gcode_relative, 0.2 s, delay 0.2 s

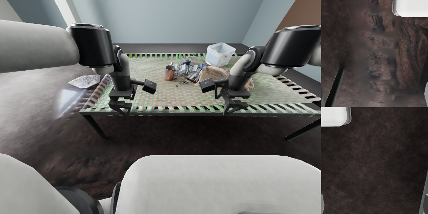R 353 -186 349, 2 -1 -100, 100 -2 2, 89. L 345 184 348, -1 1 -100, -100 1 1, 89. Base. Camera 63 62 633, 69 -1 -72, 0 -100 1

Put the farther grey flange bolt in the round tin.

T2 G91 G1 X-0.3 Y0.0 Z-0.2
M100 (base) 10.1 -1.3 0.0
